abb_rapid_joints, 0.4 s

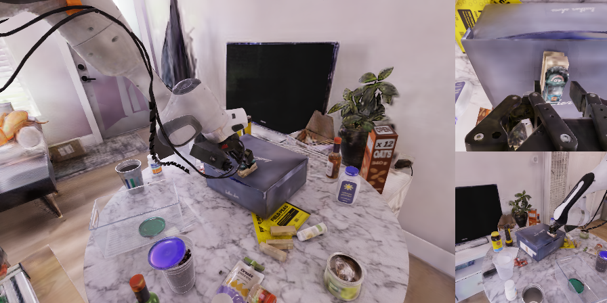R joints 17 32 -12 -121 44 185 -29, 679 -29 173, 51 -9 -86, 13 99 -3, 42. Camera 151 -423 575, 66 58 -47, 63 -77 -7
MoveAbsJ [16.9,32.0,-12.3,-121.2,43.6,184.6,-29.5], vmax, fine, tool0;
g_MoveTo 42.2;

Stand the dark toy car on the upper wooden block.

MoveAbsJ [20.7,29.6,-16.5,-122.5,43.1,182.6,-28.3], vmax, fine, tool0;
g_MoveTo 47.8;
